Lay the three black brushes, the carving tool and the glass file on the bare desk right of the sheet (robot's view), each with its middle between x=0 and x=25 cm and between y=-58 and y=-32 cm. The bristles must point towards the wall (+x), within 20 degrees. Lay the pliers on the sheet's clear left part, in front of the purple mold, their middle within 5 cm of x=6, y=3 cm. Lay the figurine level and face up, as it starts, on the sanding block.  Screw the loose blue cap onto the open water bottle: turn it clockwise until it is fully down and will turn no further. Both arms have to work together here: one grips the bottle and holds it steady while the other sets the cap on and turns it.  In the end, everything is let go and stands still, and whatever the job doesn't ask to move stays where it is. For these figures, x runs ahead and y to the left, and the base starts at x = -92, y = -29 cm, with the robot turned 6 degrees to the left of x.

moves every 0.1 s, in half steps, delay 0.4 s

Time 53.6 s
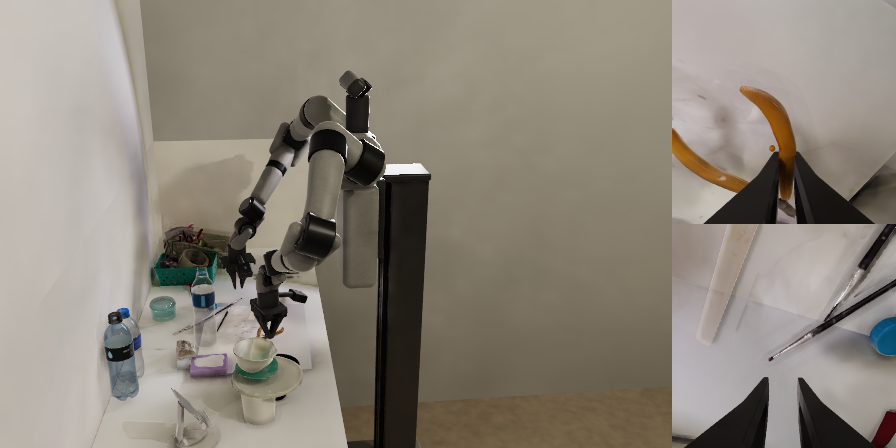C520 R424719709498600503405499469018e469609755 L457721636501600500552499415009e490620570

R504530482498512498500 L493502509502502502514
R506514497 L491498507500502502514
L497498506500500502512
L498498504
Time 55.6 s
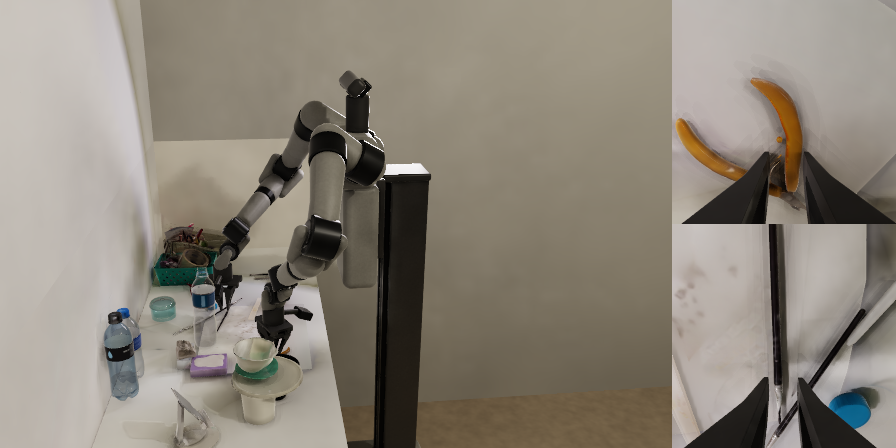C520 R417726691500600500401500512018e463629742 L460729630501600499552499415021e493621569

R504510497
R502510498
R502510498
R504510498
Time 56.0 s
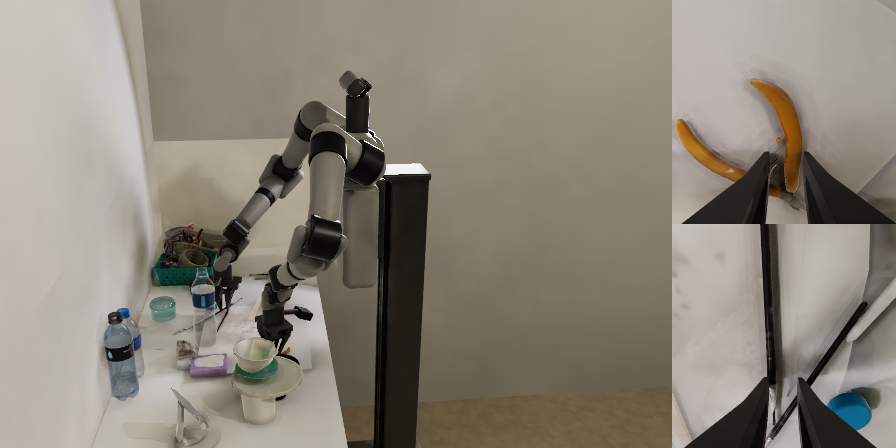C520 R417728692499600501401499511018e463629742 L460729630501600499552499415021e493621569

R504510497
R502510496
R500500500500500500500
hold
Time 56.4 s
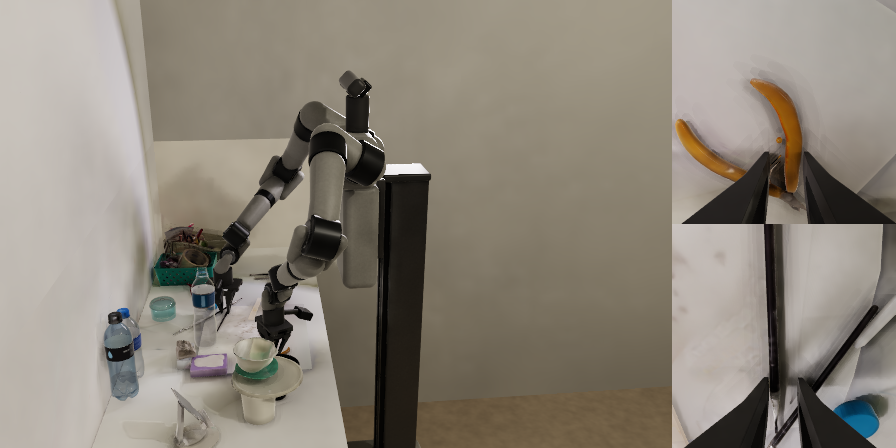C520 R417730692500600501401500511018e464630741 L460729630501600499552499415021e493621569

hold
hold
R500500498500500500481
R500500500500500500481
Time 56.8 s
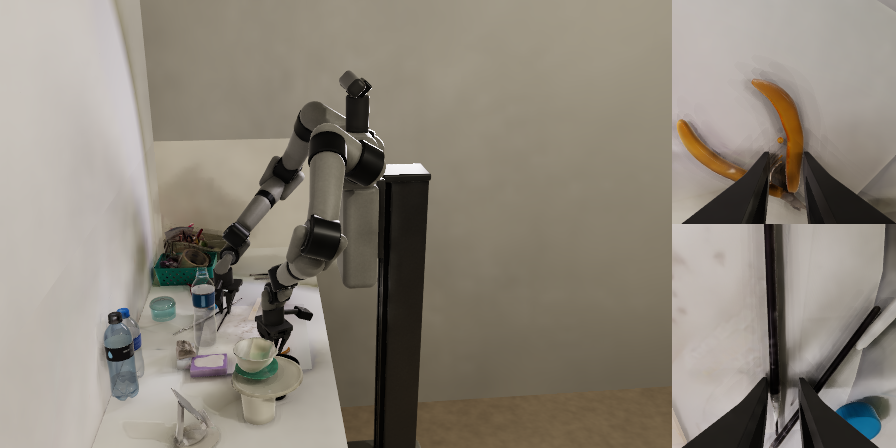C520 R417730692500600501401500511020e464630741 L460729630501600499552499415021e493621569

R500498502500500502493
R500498502
hold
hold
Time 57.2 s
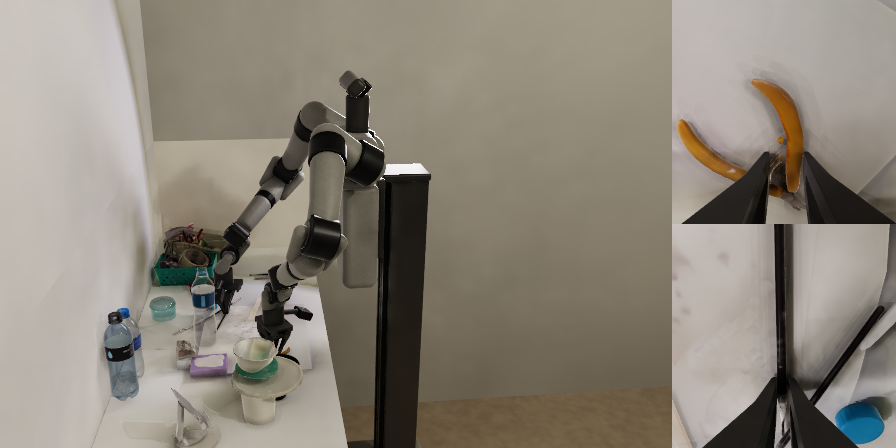C520 R418730692501600501401501511006e464630741 L460729630501600499552499415021e493621569

hold
hold
hold
hold
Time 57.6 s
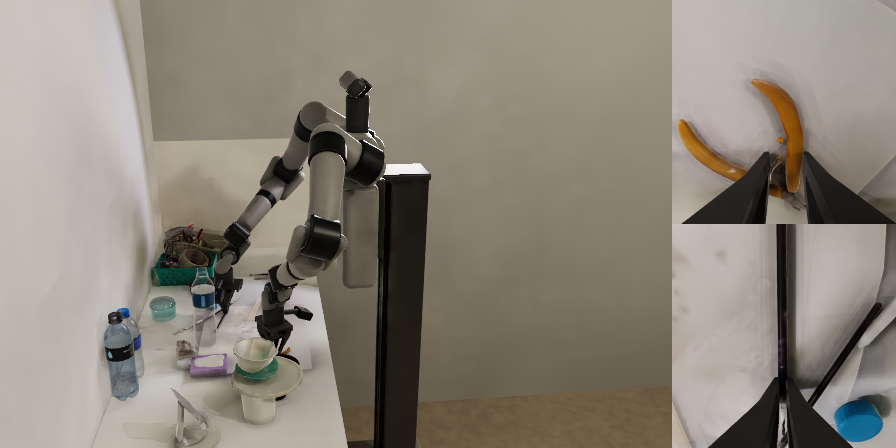C520 R418730692500600501401500512005e464630742 L460729630501600499552499415021e493620569

R502468504500496500496 L496466500504494498500
R503436508500492500496 L492434501508488497500
R509434543500462500496 L476422499521460490540
R515450576502434500496 L461432491530438483540
R528476606506422499496 L453442490538428482540
R525488610504422500496 L464452496538428482536
R528496602502420500496 L471458503542430483524
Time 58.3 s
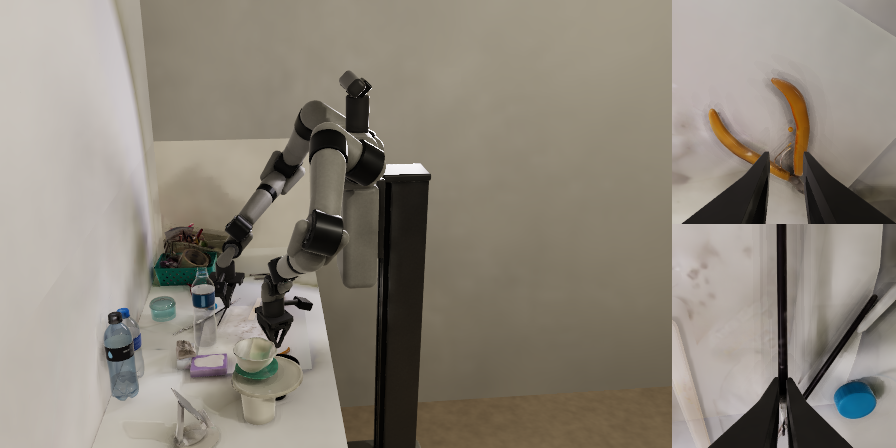C520 R419723692499600499400499504005e465625745 L460721633503600505558502418028e494617567

R526496602504420500496 L468460502544430485511
R526496602504420500496 L468464498547432492500
R524496600502420500496 L474466501551434498500
R527498598502420500496 L480470502554436506500
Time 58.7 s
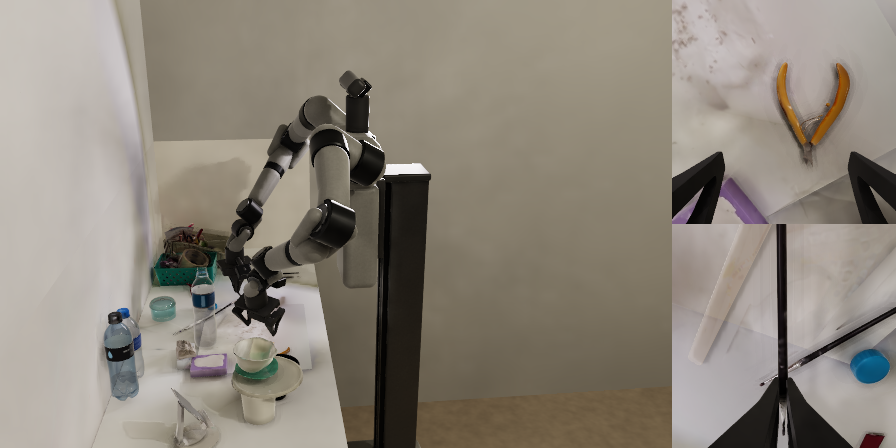C520 R425719708500600498414499450005e469607756 L451709632505594534590510458083e499610562

R529500598502420500496 L480472500555438511500
R530512588502424500496 L482476498557440515500
R526522584502428500496 L483478492556440521500
R520538553502456498496 L487480494555442525500
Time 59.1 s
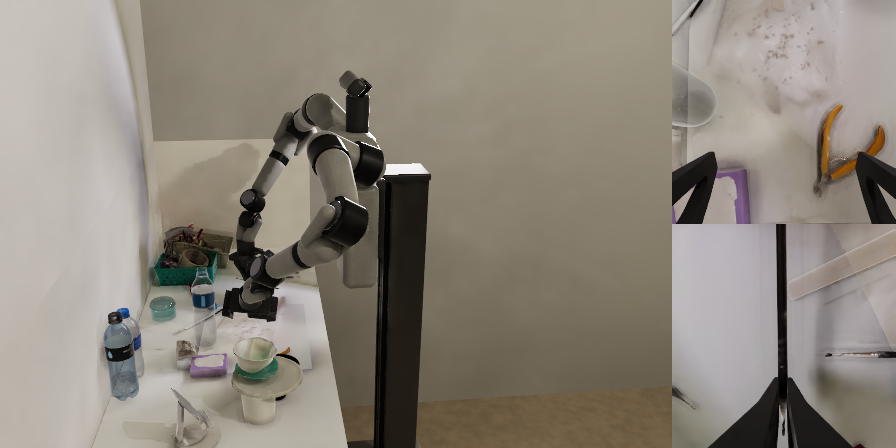C520 R431719726500600499457499410005e474599759 L443701633485577562599513508089e505609560

R513552524502480496496 L488484497555442527500
R509542495498492498496 L488484499553444528500
R499524488 L494484501553448530500
R494506499500500500514 L496486502539460525500
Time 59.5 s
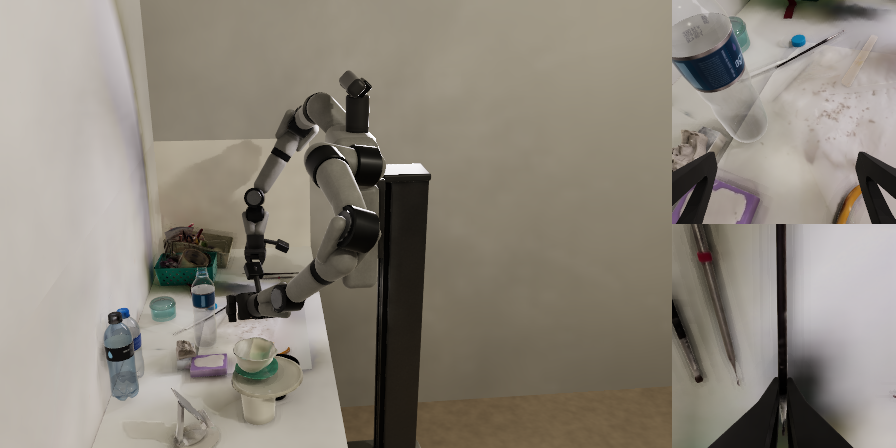C520 R436721744499600500506500400005e474598760 L439695633448544573584514552089e511614560

R491500507502500500514 L496490502528470517500e554578541
R495498505502500500512 L496490500515486512500e541544525
R498498504 L504498500508494503500
R498498504 L509500507
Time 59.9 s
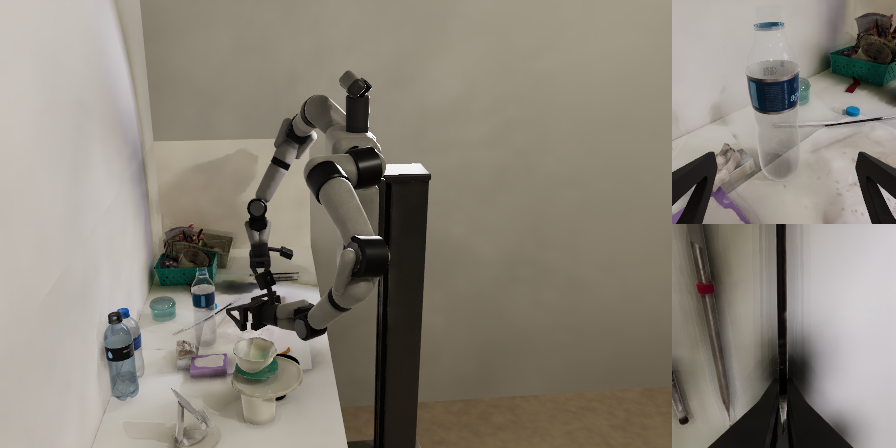C520 R439729744501600499513499401005e473603758 L438693632418507557557504582089e517631565

R498498504 L502498500
hold
R498498504
hold
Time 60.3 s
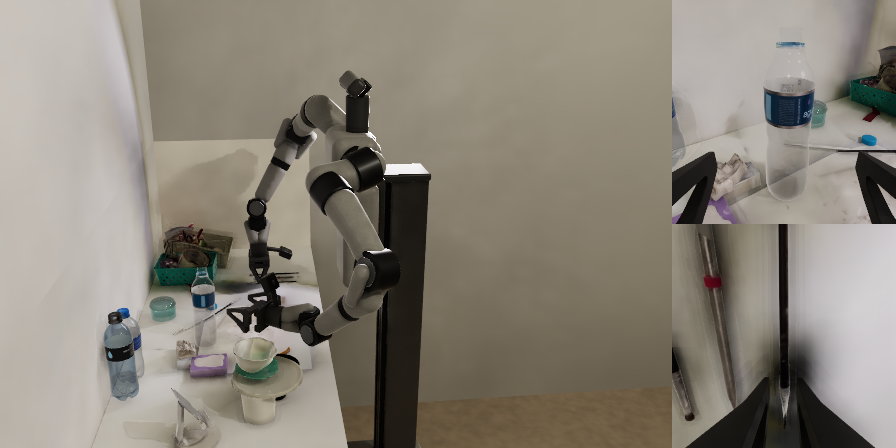C520 R438729745501600500512499401017e473603758 L437692632412496548548500588089e523640569

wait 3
R498472496500506500500
R497446492500510500500
R485444474500538502500
R482462464502564500500
R484482450500574500500
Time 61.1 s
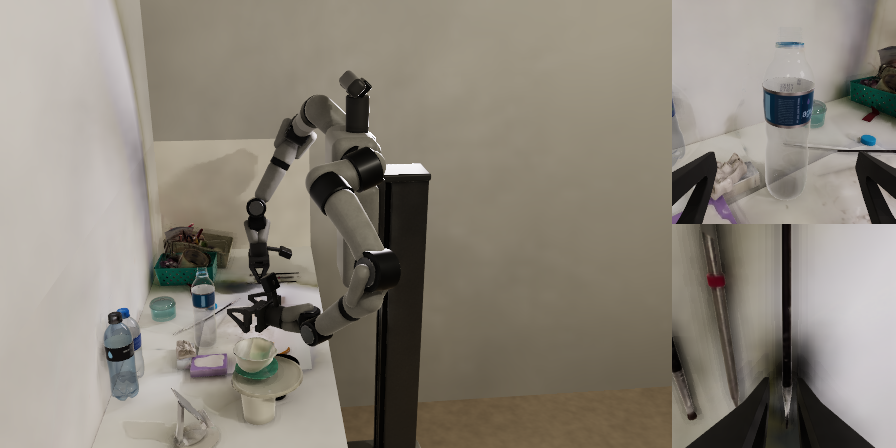C520 R438728745501600500512500401017e473602758 L437692632412496548548500588089e523640569

R481490443498574500500
R480498445498574500500
R486502450500574498500
R488504446500574498500
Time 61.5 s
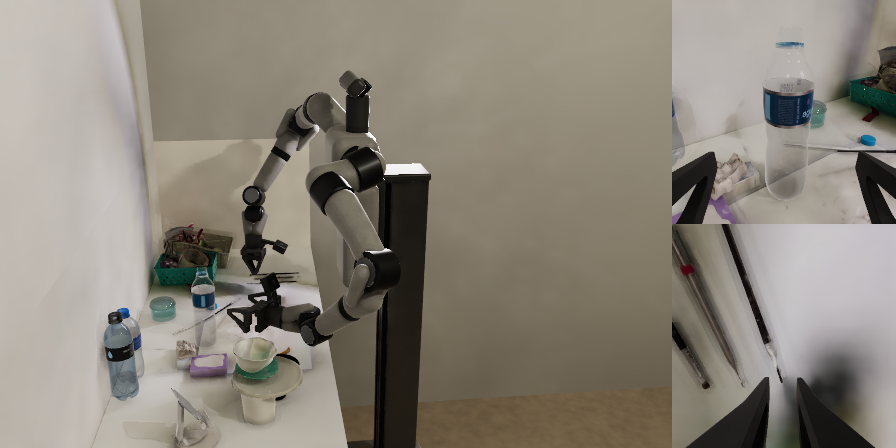C520 R434719740500600501480501402017e475597760 L437692632412496548548500588089e523640569

R485502440498574498500
R485502436496574498500
R487504438498574498500
R489504438498574496500
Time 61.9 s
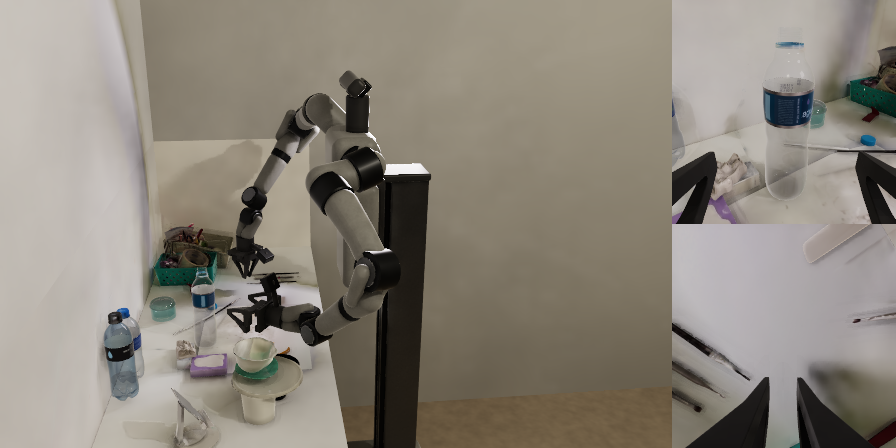C520 R428718730498600501432500427017e475598760 L437692632412496548548500588089e523640569

R490504434496574498500
R486504432496574500500
R490508432496572498500
R494514435496568496500
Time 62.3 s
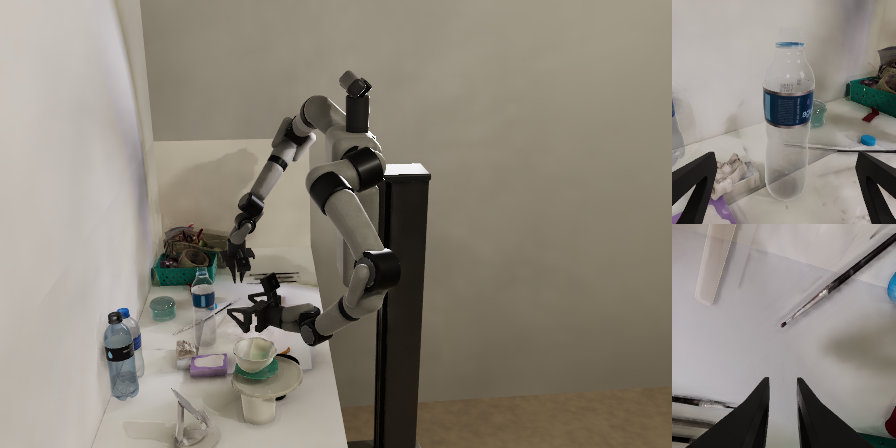C520 R423718720498600502404499473017e472605758 L437692632412496548548500588089e523640569

R495520437496564496500
R505534454496544496500e508590463
R513546471498526496500e512568469
R521536492501512494500
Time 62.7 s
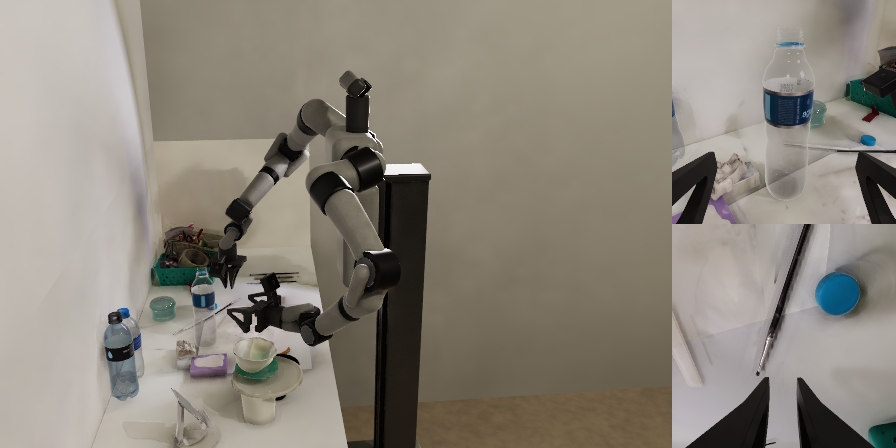C520 R417718709498600501403497526017e468617752 L437692632412496548548500588089e523640569

R514516498
R504500498
hold
R504498498
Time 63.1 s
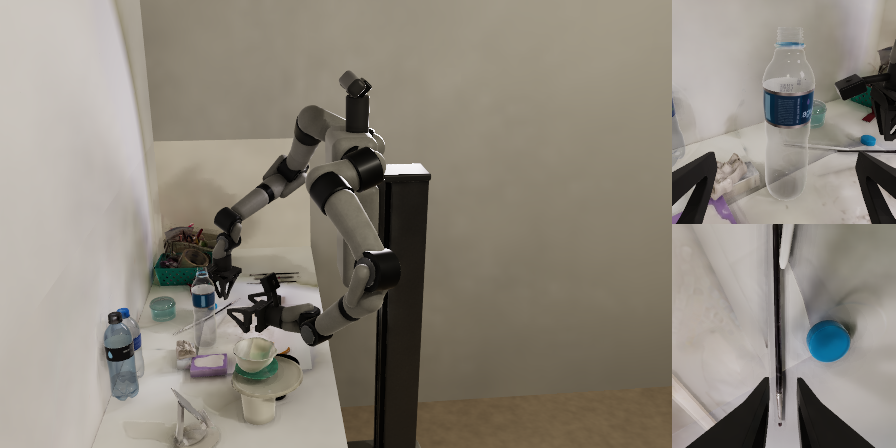C520 R416723700498600500414499551017e468632746 L437692632412496548548500588089e523640569

R504498498
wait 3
R502504504502498500500
R501510508502496500500
R499510510500494500500
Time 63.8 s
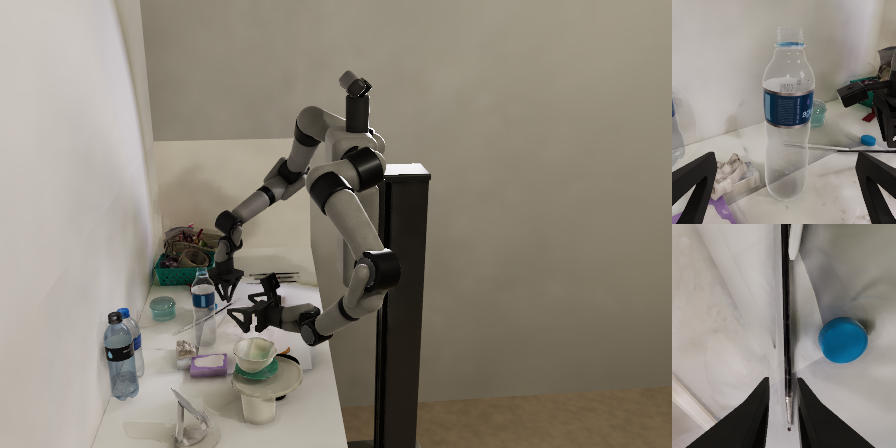C520 R417724701500600500415500552017e468633745 L437692632412496548548500588089e523640569

R499508508
R499508508
R497512508502496502500
R501516506
R504514502
R502510500
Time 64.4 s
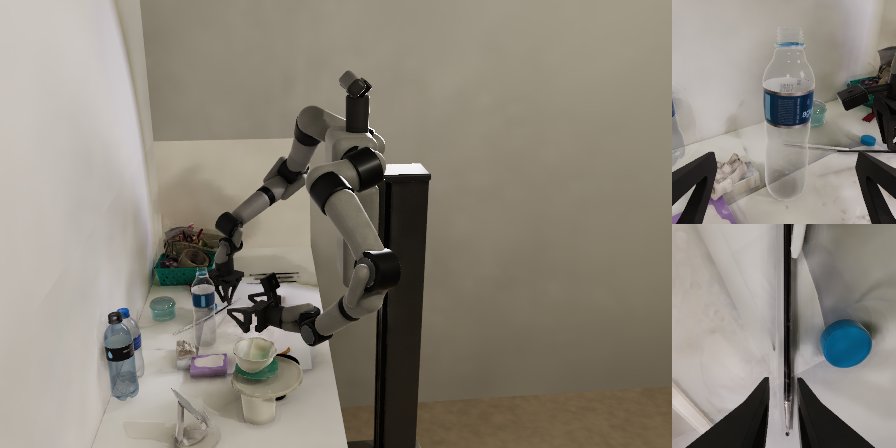C520 R417726701500600500414500551017e468633745 L437692632412496548548500588089e523640569

R502508498
R502510496
R504512498
R504512498
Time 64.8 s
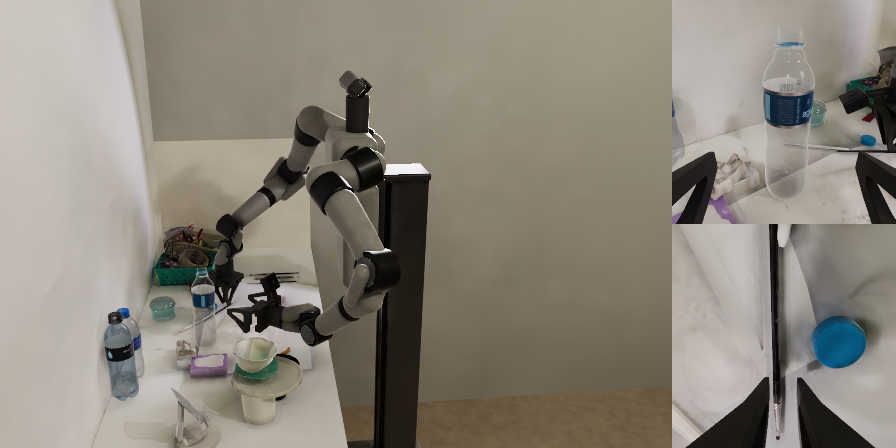C520 R416728703499600501413498550017e468633745 L437692632412496548548500588089e523640569

R504512498
R502510496
R504510497
R504510497
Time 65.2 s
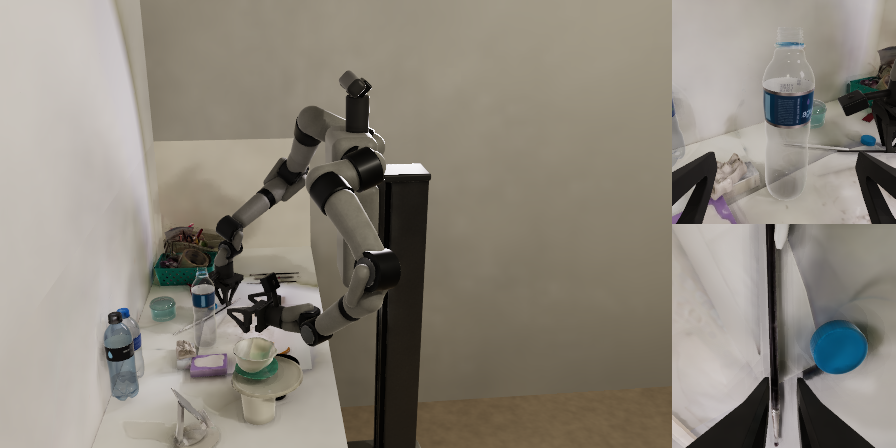C520 R416729703498600501413498550017e468633745 L437692632412496548548500588089e523640569

R500500500
hold
hold
hold
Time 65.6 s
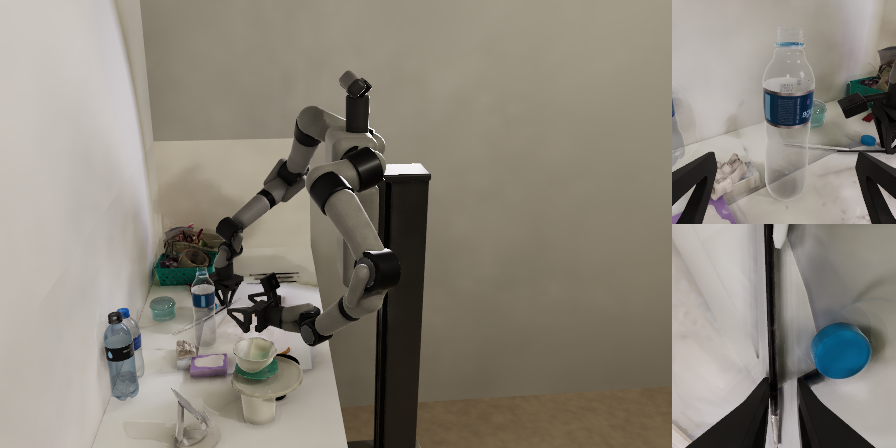C520 R416730703498600501413498550018e468634744 L437692632412496548548500588089e523640569

R502502498500500500482
R502502498500500500482
R498498504502500502493
R498498504
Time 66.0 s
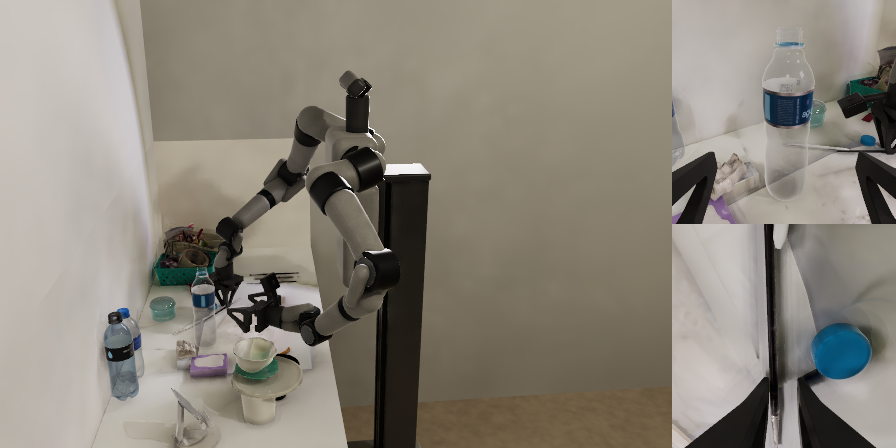C520 R416730703499600501413499550018e468634744 L437692632412496548548500588089e523640569

hold
hold
hold
hold
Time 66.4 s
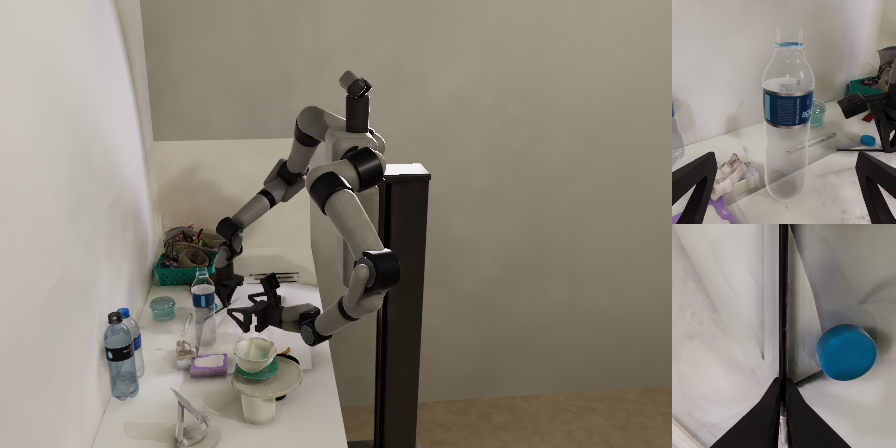C520 R416730703500600500413500550004e468634744 L437692632412496548548500588089e523640569

hold
hold
R507478493
R512456483
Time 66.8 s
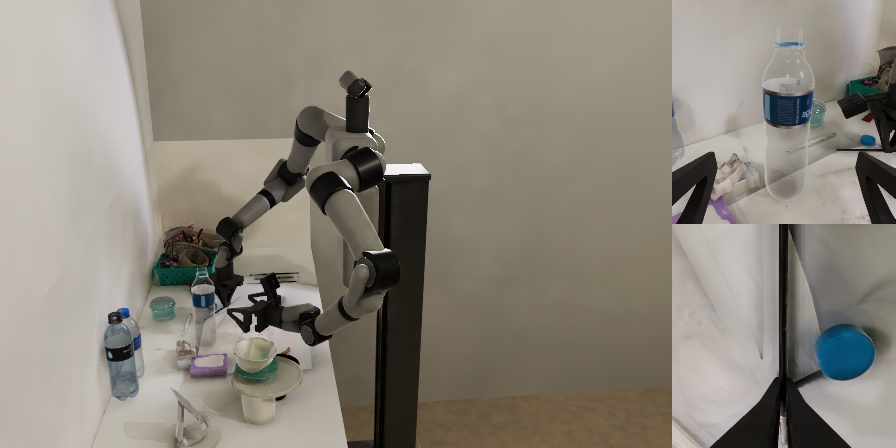C520 R416730703499600500413499550004e468633745 L437692632412496548548500588089e523640569

R521438494498478500497
R522434517500458500497
R518452550502438500497
R511470560502426502497
R521486561504422500497
R521490559504424500497
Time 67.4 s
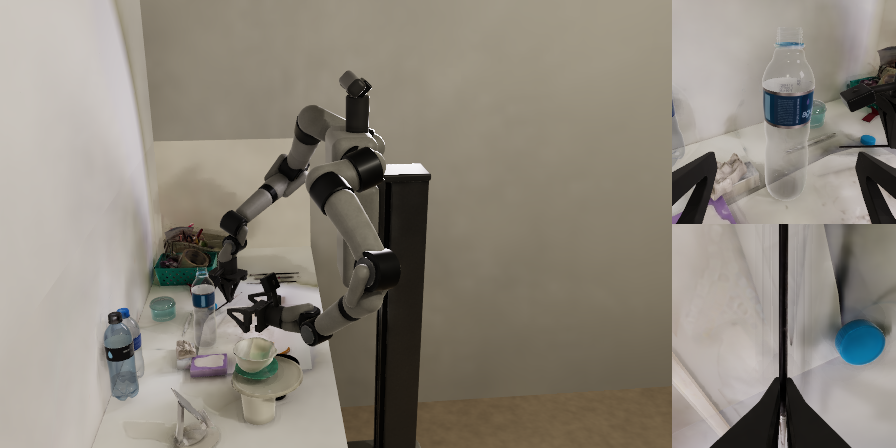C520 R421723700499600500408500540004e468628748 L437692632412496548548500588089e523640569

R523494557502422498497
R521494563504422498497
R522496567504424500497
R527498562504424498497
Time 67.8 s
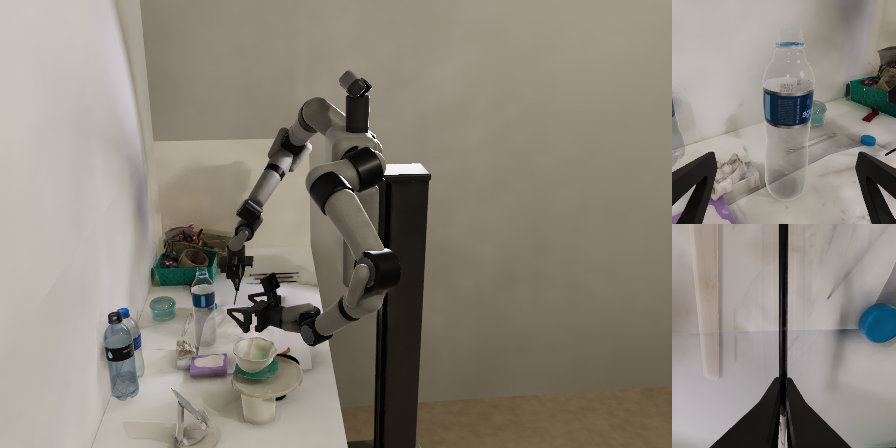C520 R426719709498600499401498487004e470610756 L437692632412496548548500588089e523640569

R527498560504424498497
R523496557502422500497
R522498555502422502497
R525502557502422500497
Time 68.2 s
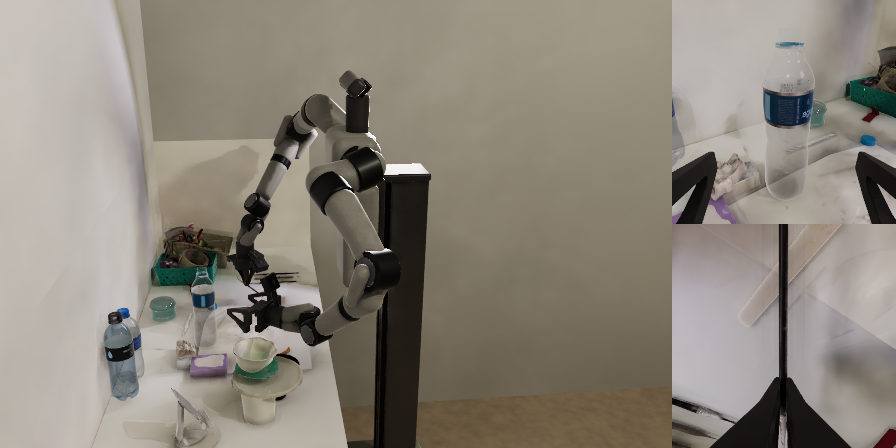C520 R432719719500600499424499435004e473601759 L437692632412496548548500588089e523640569

R524514551502428500497
R521522547502432500497
R513538526500456500497
R507548509500480498497
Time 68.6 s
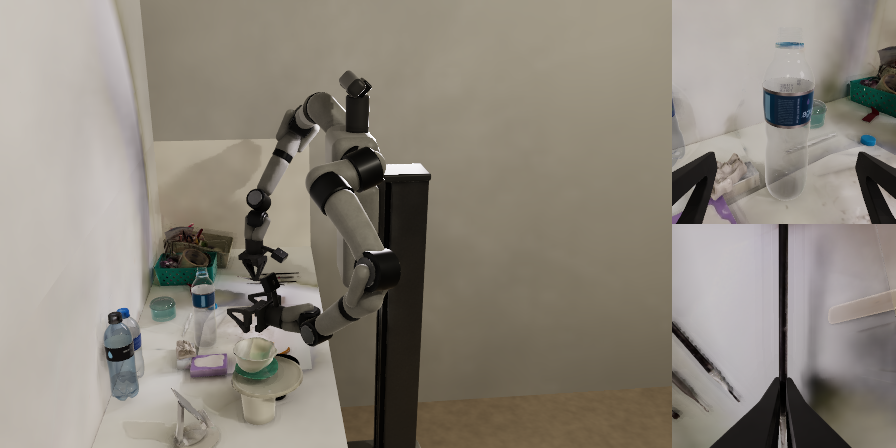C520 R438720729500600499472499404004e475597760 L437692632412496548548500588089e523640569

R502538496
R499520494
R492504497500500502514
R488498503502502504514
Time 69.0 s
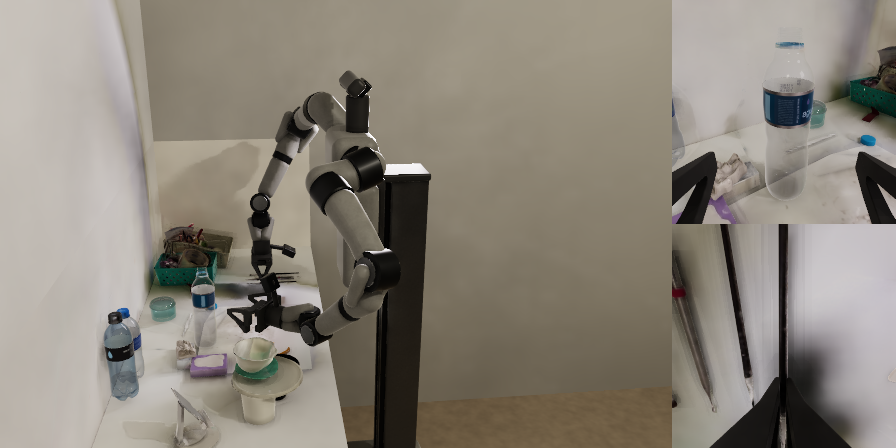C520 R442725738500600501510501401004e474598759 L437692632412496548548500588089e523640569

R492496501502500502512
R494496501
R494496501
R496498502
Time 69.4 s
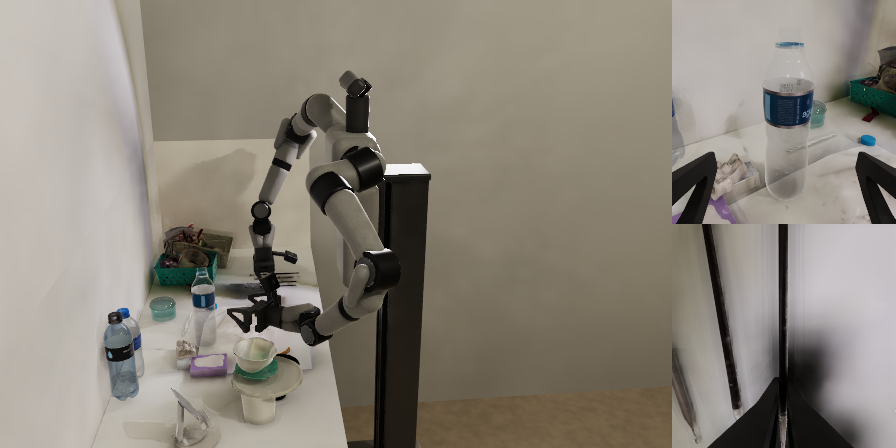C520 R443730737501600500512500401010e472602757 L437692632412496548548500588089e523640569

R496498502
R496498500
R496498502
R498498502
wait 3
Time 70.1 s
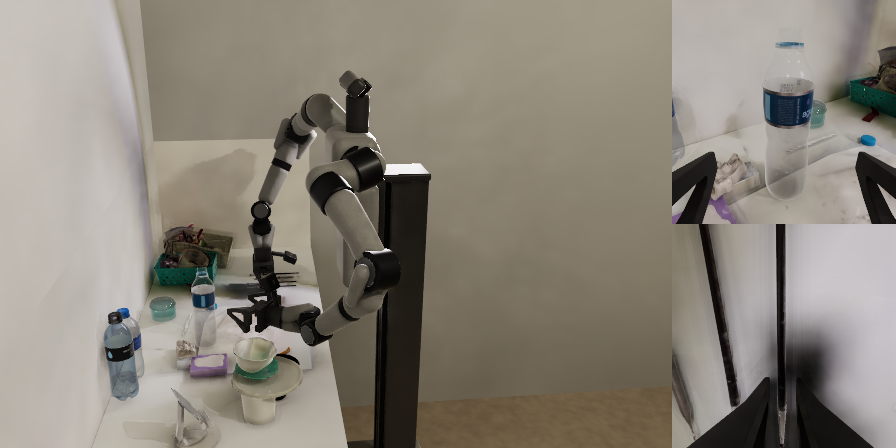C520 R442730737500600500512500401017e472602757 L437692632412496548548500588089e523640569

R498468498500506500500
R499440494500510500500
R493438471498540502517
R497458455500566500517
R503482440498576500510
R504494436498576500500
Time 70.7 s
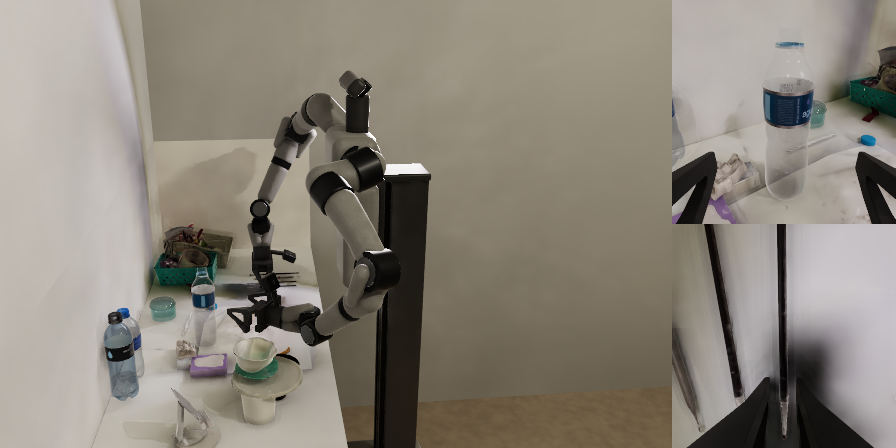C520 R441726737500600501510501401017e473601758 L437692632412496548548500588089e523640569

R503502438498578498500
R507502438498578498500
R506502436498578498500
R506502430496578498500
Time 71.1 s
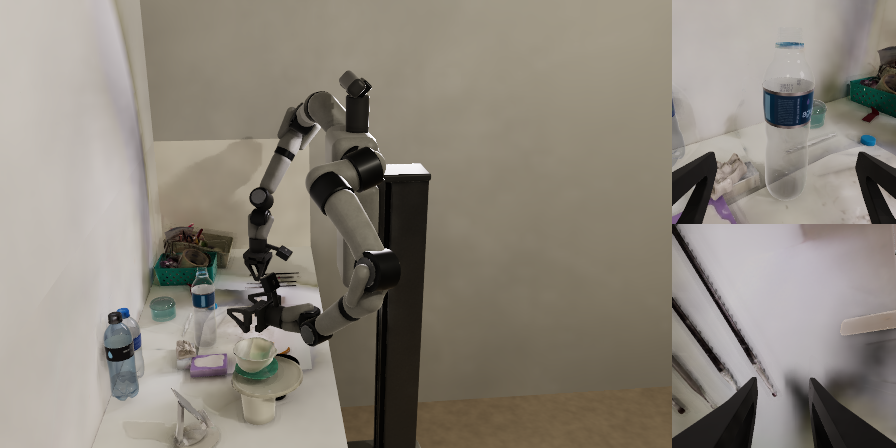C520 R439719727499600501466500406033e476595760 L437692632412496548548500588089e523640569

R505502428496578498500
R507504428496576498500
R507508428496572500500
R507514428496568500500
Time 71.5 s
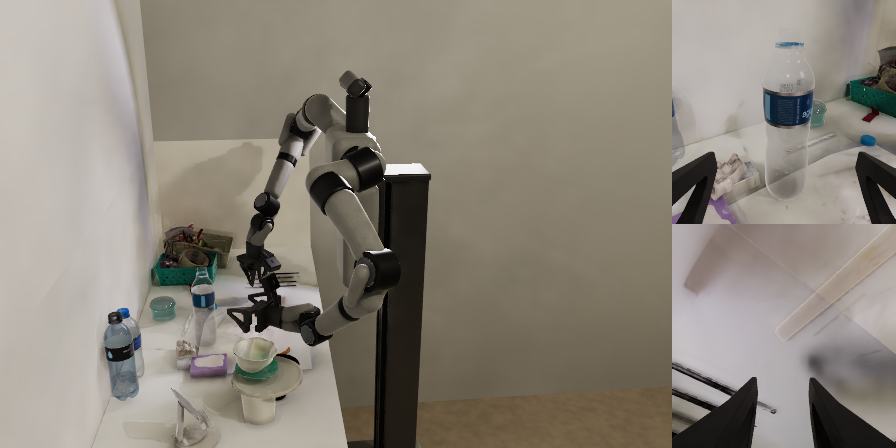C520 R438718717499600501420500440033e475601760 L437692632412496548548500588089e523640569

R512528447498546498500
R516540464498526498500
R514528484498512498500
R508514501
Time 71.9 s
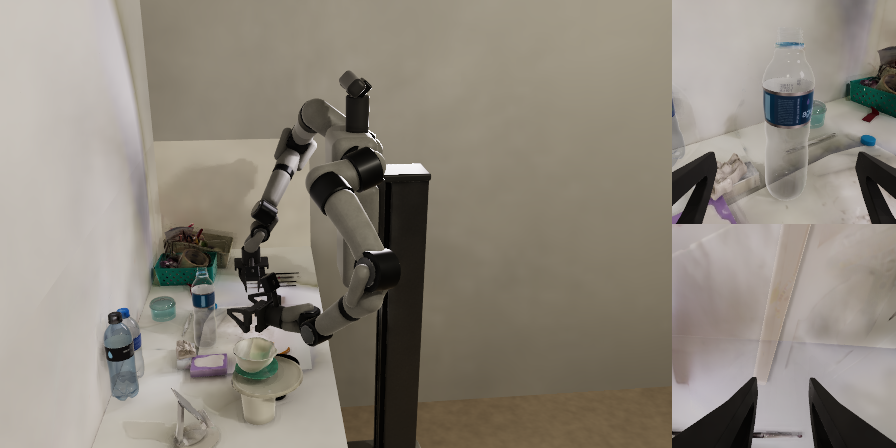C520 R436719705498600501400499491033e472612757 L437692632412496548548500588089e523640569

R502502504
R500500504
hold
hold
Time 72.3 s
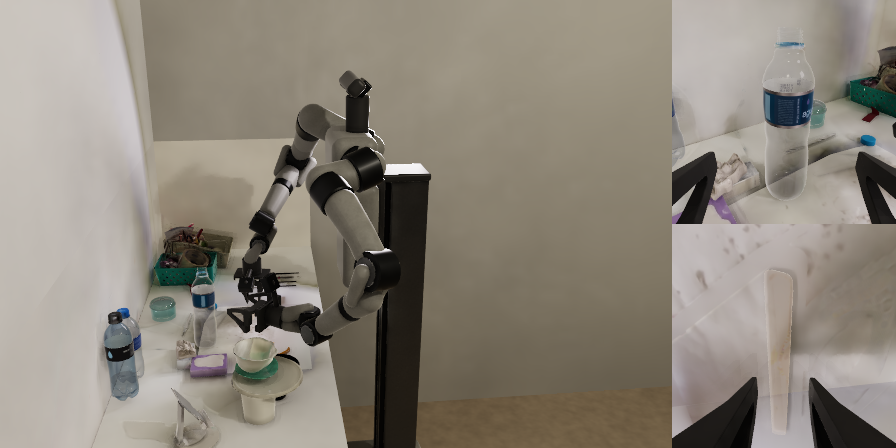C520 R438724697500600499400500507033e472623753 L437692632412496548548500588089e523640569

R502504502
R504510504
R504512504
R506516503
R502516498
R500514498
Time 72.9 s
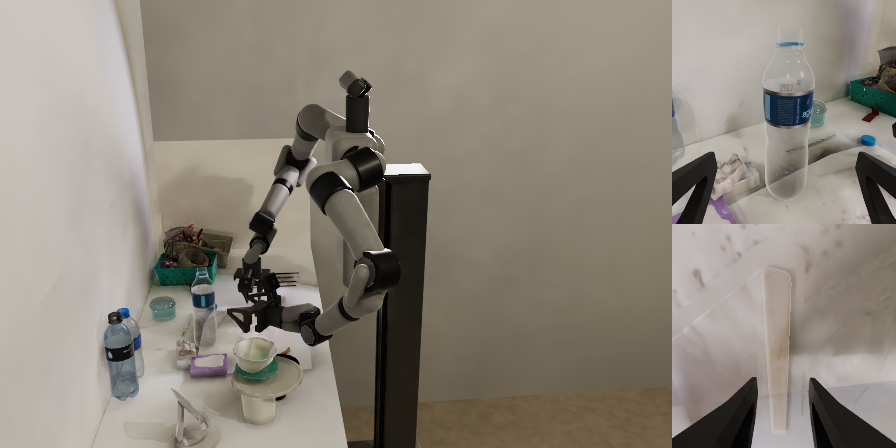C520 R438724698499600500400499508033e472624753 L437692632412496548548500588089e523640569

R498508496
R498508496
R498508496
R498508496
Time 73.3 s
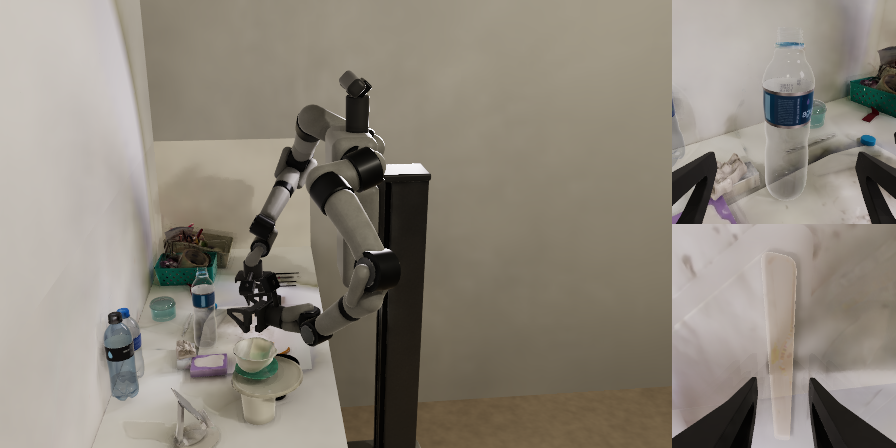C520 R439727700500600501400500509033e473625753 L437692632412496548548500588089e523640569

R500506496
R498506496
R498508496
R498508496
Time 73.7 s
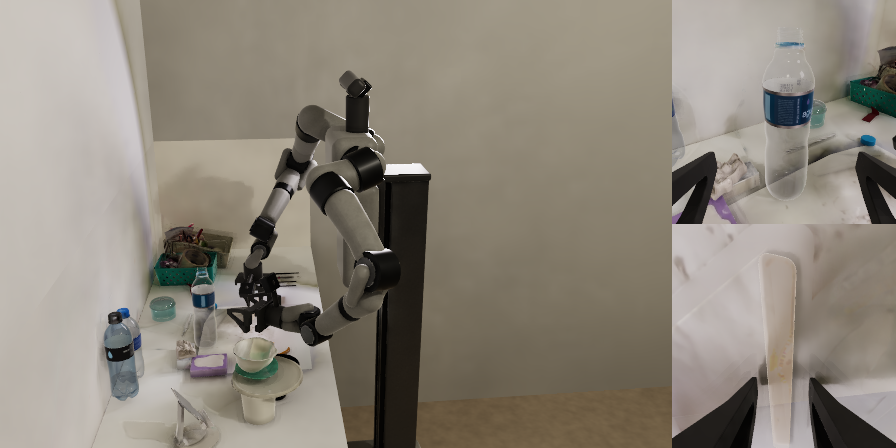C520 R439729700500600500400500509033e473626752 L437692632412496548548500588089e523640569

R500500500500500500500
hold
hold
hold
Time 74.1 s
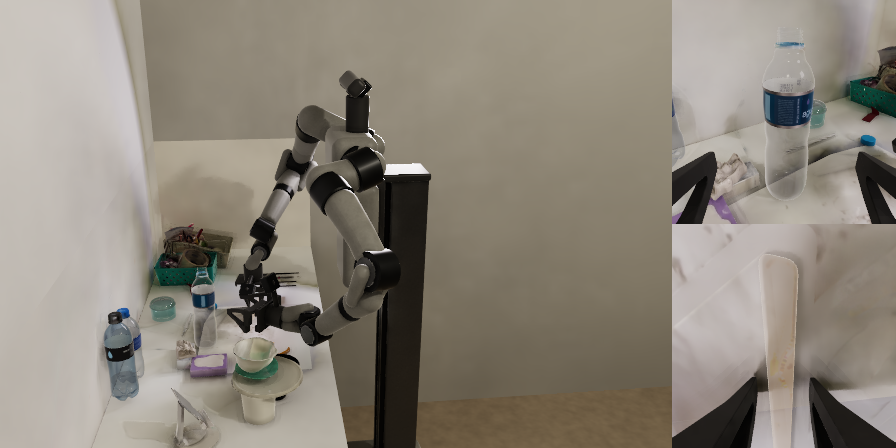C520 R439730700500600500400500509034e473626752 L437692632412496548548500588089e523640569

R500500500500500500466
R500500500500500500466
R500498500500500502480
R500496498500500502487
R502498500500498500487
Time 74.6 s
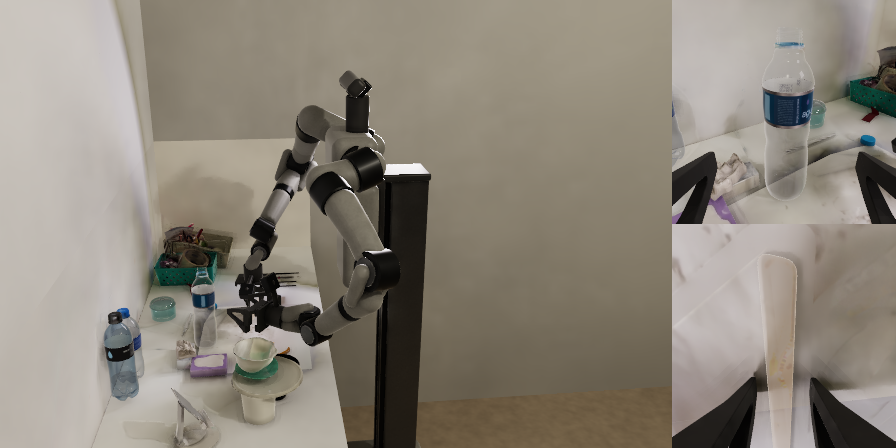C520 R439730700500600500400500509027e473626752 L437692632412496548548500588089e523640569

R502498500500500500487
hold
hold
hold
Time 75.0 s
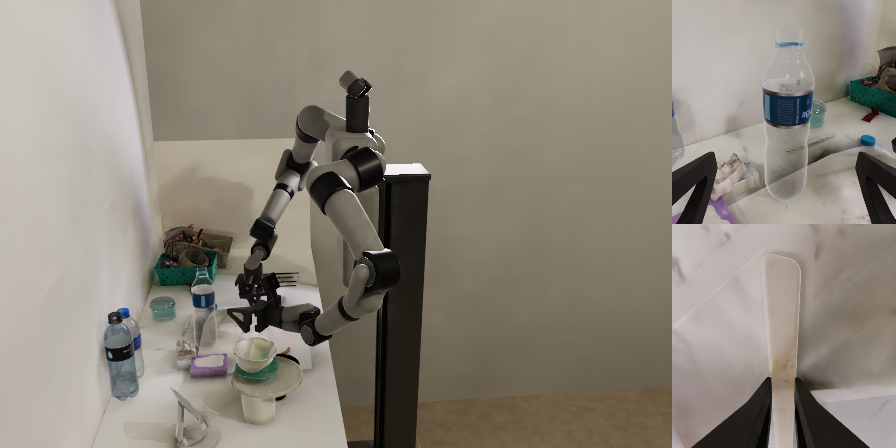C520 R439730700500600500400500510014e473626753 L437692632413496548548500588089e523640569

hold
R502468500500496500490
R502436504500492500490
R501434524500462500490
R501452544502434500490
R503476561504422502490
R496488564504420502490
R499494562502420502490
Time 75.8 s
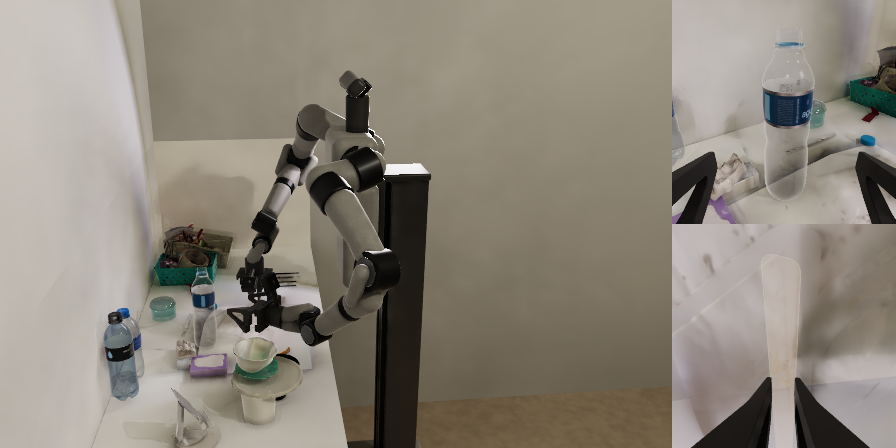C520 R440723699500600499400500502014e473620755 L437692632413496548548500588089e523640569

R505496561502420500490
R507498559504420500490
R505498559504420500490
R506500555502420502490
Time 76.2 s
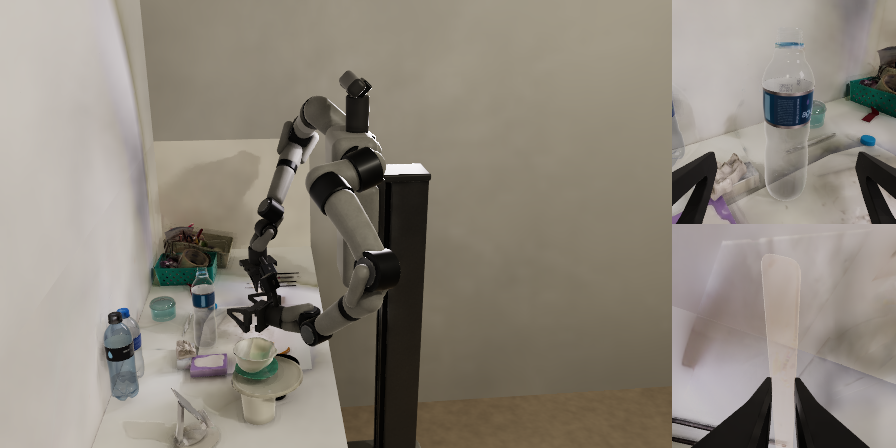C520 R442719708500600498414499449014e474604759 L437692632412496548548500588089e523640569

R506500555500420502490
R508512549500424500490
R505522547502428500490
R503538523500454500490
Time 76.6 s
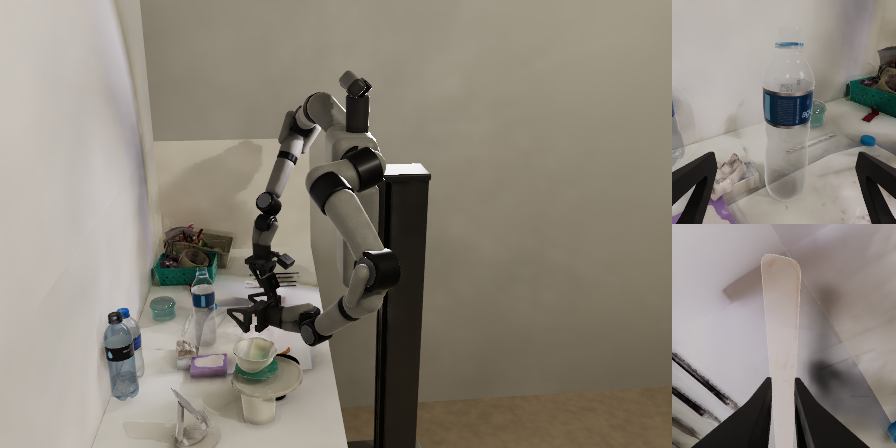C520 R444719718500600499457500410014e475597760 L437692632412496548548500588089e523640569

R505550507500478498490
R504540498500494498490
R505524495
R498506496498500500514
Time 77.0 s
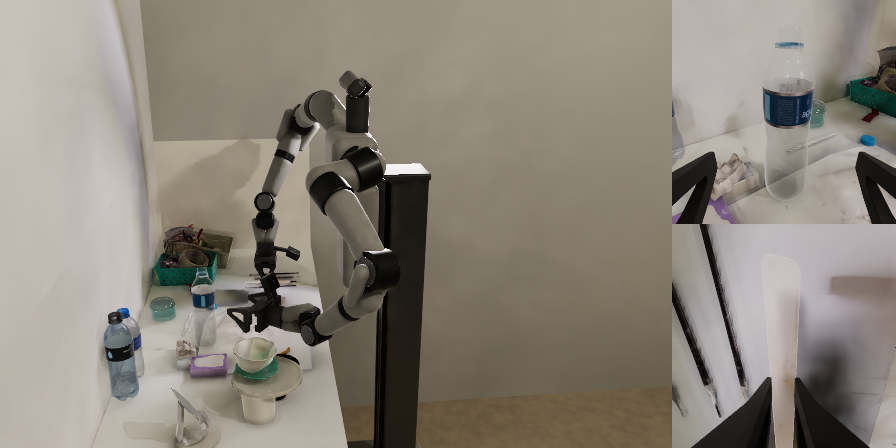C520 R445722729499600500506500400014e474596758 L437692632412496548548500588089e523640569

R492500499500500502514
R494498501500498500513
hold
Re505504505
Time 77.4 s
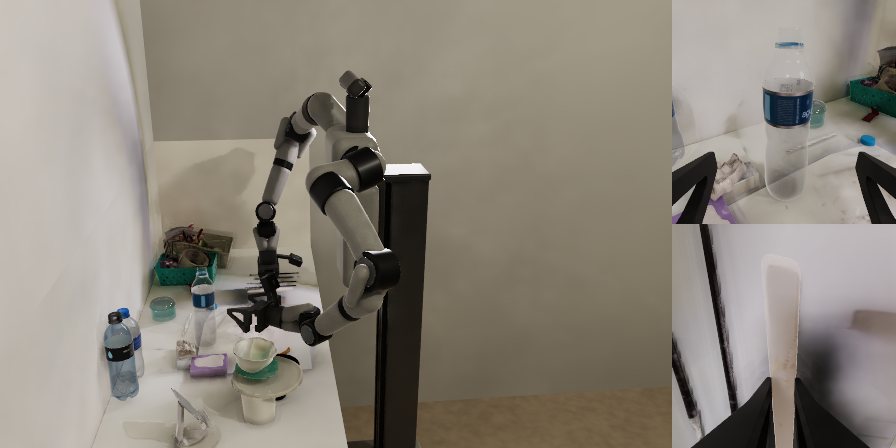C520 R447729729501600500512500401015e472601757 L437692632412496548548500588089e523640569

Re505504505
R504500504
R512502503
hold
